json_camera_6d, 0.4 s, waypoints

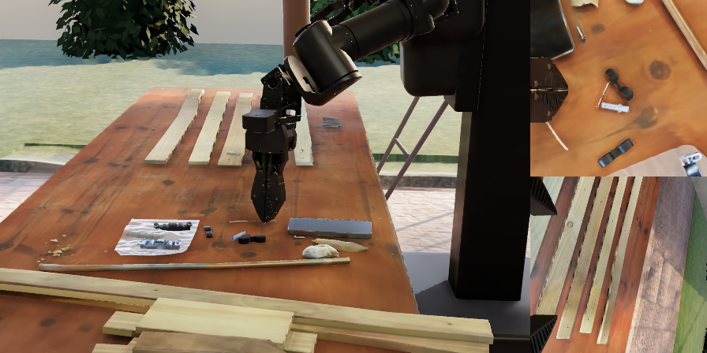R 161 -481 2537, -78 63 -6, -30 -29 91, 108. L 4 70 1475, -5 98 18, -90 -12 41, 2. Camera 516, 1 -96 -29
{"right": {"position": [0.161, -0.481, 2.537], "rotation": [-0.555, -0.722, -0.414, -0.301, -0.290, 0.909], "gripper": 0.108}, "left": {"position": [0.004, 0.070, 1.475], "rotation": [-0.424, 0.148, -0.893, -0.904, -0.118, 0.410], "gripper": 0.002}}

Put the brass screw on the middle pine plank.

{"right": {"position": [0.161, -0.481, 2.537], "rotation": [-0.555, -0.722, -0.414, -0.301, -0.290, 0.909], "gripper": 0.108}, "left": {"position": [0.002, 0.043, 1.478], "rotation": [-0.424, 0.144, -0.894, -0.904, -0.130, 0.408], "gripper": 0.000}}
